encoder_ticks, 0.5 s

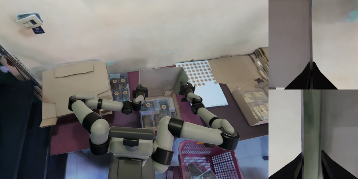R joints -21 105 -41 -130 -100 22 -9, 484 -329 295, 95 16 -27, -16 99 -1, 25. L joints -61 39 -87 -134 -111 11 -92, 427 -20 309, 94 9 -33, -9 100 1, 3. Camera -181 -17 1263, 51 3 -86, 7 -100 1
1807,3243,1584,574,913,2295,1950,25,1359,2492,1060,525,781,2171,998,3

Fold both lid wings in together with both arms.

1808,3245,1569,532,902,2296,1885,7,1332,2435,1043,562,801,2207,934,0
